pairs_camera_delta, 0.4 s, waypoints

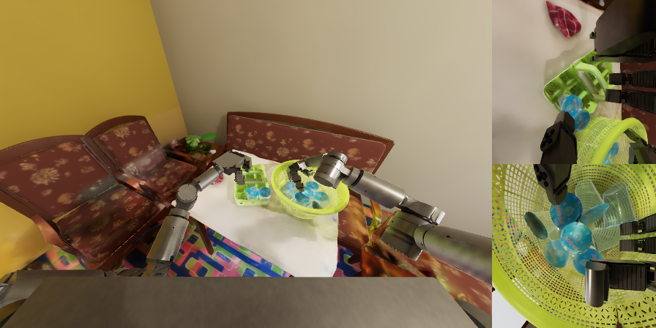R 291 105 734, 18 97 15, -31 20 -93, 110, tips -59 -34 151, -96 -159 147, -71 -179 144, -6 -90 64. L -19 58 685, 28 80 52, 16 -58 80, 73, tips -58 71 137, -71 150 129, -52 181 130, -11 105 32. Base. Camera 664, 1 -78 -63

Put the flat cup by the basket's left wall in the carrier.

R: position x=-6 y=+7 z=-2 rotation rx=+0.2 ry=+0.1 rz=+0.1 grip=+2 thumb thumb_x=+0 thumb_y=+0 thumb_z=+0 index index_x=-1 index_y=-1 index_z=+0 middle middle_x=+0 middle_y=+1 middle_z=+0 ring ring_x=+0 ring_y=+0 ring_z=+0 | L: position x=-52 y=-16 z=-2 rotation rx=+0.0 ry=+5.4 rz=+5.1 grip=+2 thumb thumb_x=+0 thumb_y=+0 thumb_z=+0 index index_x=+0 index_y=+0 index_z=+0 middle middle_x=+0 middle_y=+0 middle_z=+0 ring ring_x=+0 ring_y=+0 ring_z=+0 | base forward=+0 left=+0 turn_left=+0.0
